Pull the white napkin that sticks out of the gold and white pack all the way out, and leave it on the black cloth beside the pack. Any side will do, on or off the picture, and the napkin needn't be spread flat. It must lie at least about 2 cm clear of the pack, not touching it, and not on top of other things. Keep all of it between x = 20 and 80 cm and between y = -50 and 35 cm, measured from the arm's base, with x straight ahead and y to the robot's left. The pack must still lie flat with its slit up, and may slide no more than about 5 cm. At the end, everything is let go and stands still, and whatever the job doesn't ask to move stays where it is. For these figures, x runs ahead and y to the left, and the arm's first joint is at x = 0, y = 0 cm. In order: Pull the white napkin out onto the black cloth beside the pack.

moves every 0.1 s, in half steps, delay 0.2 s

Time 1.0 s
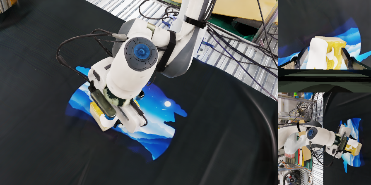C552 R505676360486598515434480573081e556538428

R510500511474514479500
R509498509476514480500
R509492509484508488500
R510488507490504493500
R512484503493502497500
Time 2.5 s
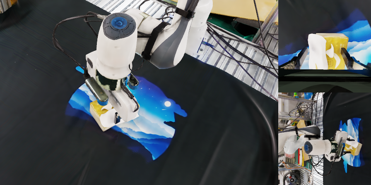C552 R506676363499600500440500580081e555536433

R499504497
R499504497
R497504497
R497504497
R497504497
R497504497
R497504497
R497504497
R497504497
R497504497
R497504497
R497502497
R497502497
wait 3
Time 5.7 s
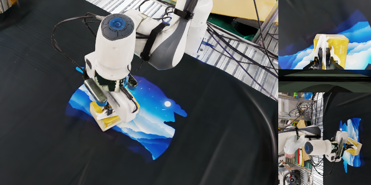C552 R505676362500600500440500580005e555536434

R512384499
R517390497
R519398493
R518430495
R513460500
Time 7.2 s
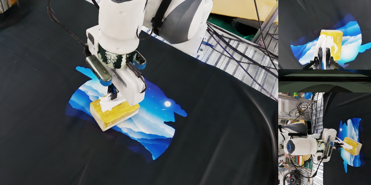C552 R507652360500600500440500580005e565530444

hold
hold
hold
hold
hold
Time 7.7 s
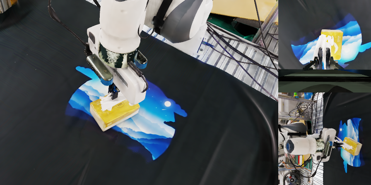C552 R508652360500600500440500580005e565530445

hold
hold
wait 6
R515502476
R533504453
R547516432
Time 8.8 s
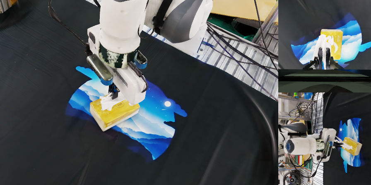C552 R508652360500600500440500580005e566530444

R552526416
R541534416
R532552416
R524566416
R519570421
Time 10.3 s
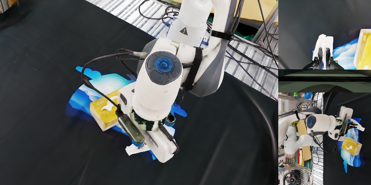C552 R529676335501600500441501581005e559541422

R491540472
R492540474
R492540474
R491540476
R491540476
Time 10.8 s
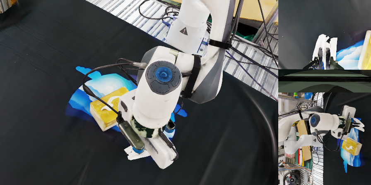C552 R530680333501600500441501581005e557543419

R491536476
R489532477
R488526479
R487522481
R487520481
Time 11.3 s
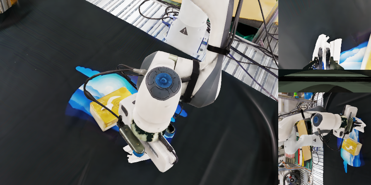C552 R531683333501600500441501581005e556545417

R489520482
R492520483
R494516489
R496510494
hold
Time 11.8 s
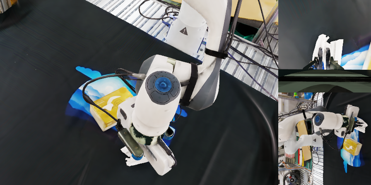C552 R530685331500600500440500580005e556546415

R499496502
R500496504
R500496504
R500496504
R500496504
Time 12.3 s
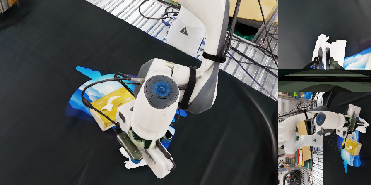C552 R529686330500600500440500580005e555548414

R500496504
R500496504
R500496504
R500496504
R500496504
R500496504
R500496504
R500496504
R503496503
R503496503
R503496503
R503498503503500499528
R503498503503500499528
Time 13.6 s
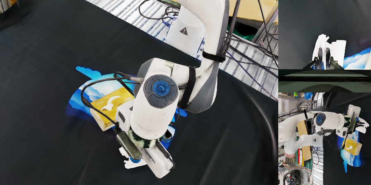C552 R529686330500600499440500580005e555547414

R504500502503500499518
hold
hold
hold
hold
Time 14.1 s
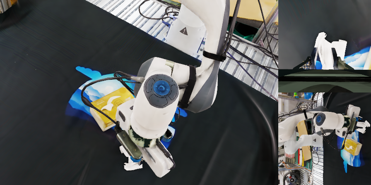C552 R529685330500600500440500580031e555547415

R499480497500500500540
R499460497500500500540
R499422497498500499534
R499390497498500499515
R499374497498500499505
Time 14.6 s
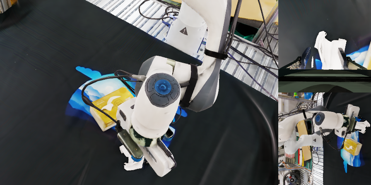C552 R529683331500600501440499580071e556546416

R503372499
R505412498
R508454497496500494500
R508492497497500492500
R508512497497500492500
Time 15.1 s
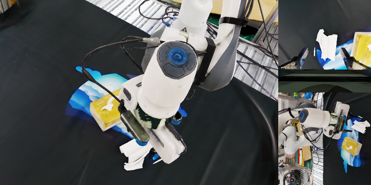C552 R528661331497600501440497580080e561538426

R508516497499500493500
R508514493497498492500
R504510491496498494500
R501508489
R498508490
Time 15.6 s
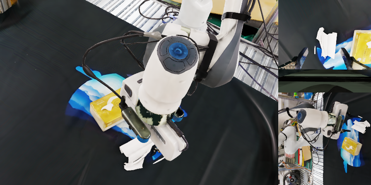C552 R529661332499600501441498580080e562537427

R500506491
R499504493
R501500494
R500498496
R499496497
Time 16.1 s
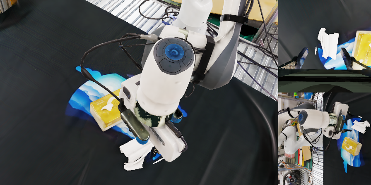C552 R529662331500600500440500580080e561538426

R497496497
R497498497
R498498499
hold
hold
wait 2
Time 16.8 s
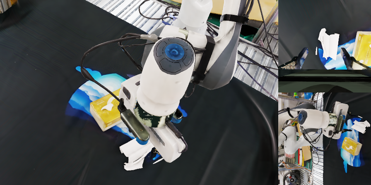C552 R529662330500600499440500580080e561538426

hold
hold
hold
hold
hold
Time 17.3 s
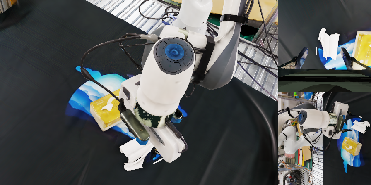C552 R529662330500600499440500580080e561538426

hold
hold
hold
hold
hold
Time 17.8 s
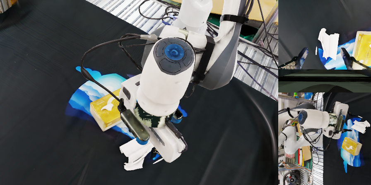C552 R529662330500600499440500580080e561538426

done
